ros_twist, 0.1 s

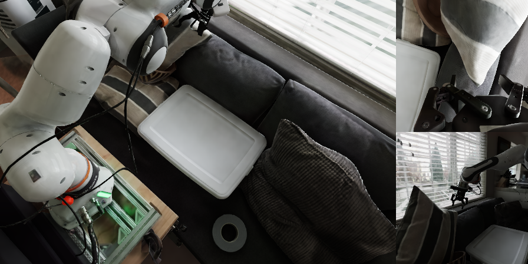R 783 160 461, 9 30 -95, 93 30 19, 87. Camera 110 -396 1119, 34 30 -89, 66 -75 0

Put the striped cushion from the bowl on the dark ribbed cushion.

twist: {linear: {x: 0.012, y: 0.024, z: -0.073}, angular: {x: 0.00, y: -0.02, z: -0.03}}
gripper: {position: 0.087}
